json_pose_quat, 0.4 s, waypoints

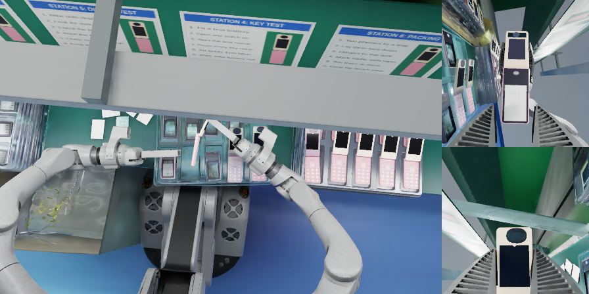R 602 -81 210, 55 83 9, 18 -2 -98, 50. L 487 31 185, 12 -99 3, -17 1 99, 54. Camera 346 -137 1328, 15 2 -99, 9 -100 0
{"right": {"position": [0.602, -0.081, 0.210], "rotation": [0.686, -0.661, 0.141, -0.270], "gripper": 0.050}, "left": {"position": [0.487, 0.031, 0.185], "rotation": [0.711, 0.695, -0.015, 0.103], "gripper": 0.054}}

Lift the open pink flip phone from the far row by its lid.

{"right": {"position": [0.603, -0.081, 0.210], "rotation": [0.687, -0.660, 0.143, -0.270], "gripper": 0.044}, "left": {"position": [0.489, 0.030, 0.188], "rotation": [0.712, 0.694, -0.018, 0.105]}}
